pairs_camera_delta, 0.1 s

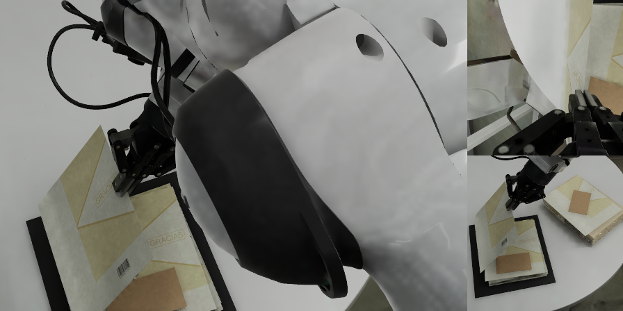R -137 39 973, -55 68 49, 73 11 67, 4. Camera 1032, 0 -55 -84

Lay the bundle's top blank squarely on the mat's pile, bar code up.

position x=+12 y=+13 z=+20 rotation rx=-0.7 ry=+3.8 rz=+0.4 grip=-4
